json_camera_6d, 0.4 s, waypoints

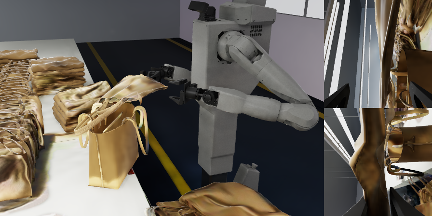R -78 -159 2018, -48 32 -82, 0 93 36, 24. L 47 -91 1785, -88 -16 44, 0 94 34, 76. Camera 909, 0 -94 -34
{"right": {"position": [-0.078, -0.159, 2.018], "rotation": [-0.878, -0.170, 0.448, 0.002, 0.933, 0.359], "gripper": 0.024}, "left": {"position": [0.047, -0.091, 1.785], "rotation": [0.466, -0.303, 0.832, -0.001, 0.940, 0.342], "gripper": 0.076}}

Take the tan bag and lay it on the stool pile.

{"right": {"position": [-0.076, -0.167, 2.013], "rotation": [-0.881, -0.161, 0.445, -0.009, 0.946, 0.325], "gripper": 0.000}, "left": {"position": [0.047, -0.091, 1.785], "rotation": [0.466, -0.303, 0.832, 0.000, 0.940, 0.342], "gripper": 0.077}}
